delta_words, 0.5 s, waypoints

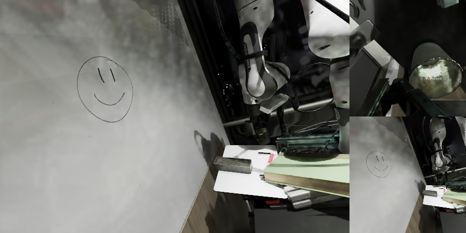R 275 376 784, -8 98 15, -88 0 -47, 68. Camera 419, -8 18 98, 92 39 0

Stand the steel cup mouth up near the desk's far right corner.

R up 1 tipaway 0 open 13
